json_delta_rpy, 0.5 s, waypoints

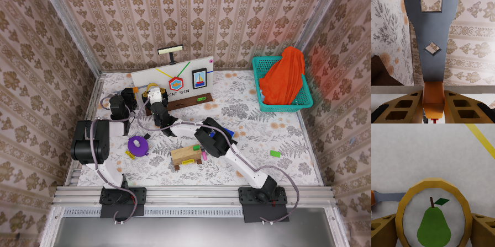R 480 188 138, 97 25 0, 25 -97 0, 66. L 472 296 151, 98 -6 -20, 20 6 98, 18. Camera -165 4 949, 49 2 -87, 0 -100 -3

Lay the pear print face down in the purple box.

{"right": {"position": {"x": -23.4, "y": -9.3, "z": 11.2}, "rotation": {"roll": 0.2, "pitch": 0.3, "yaw": 0.5}, "grip": 0.61}, "left": {"position": {"x": -5.5, "y": 16.0, "z": -2.0}, "rotation": {"roll": -0.1, "pitch": 0.4, "yaw": -1.7}, "grip": 0.03}}
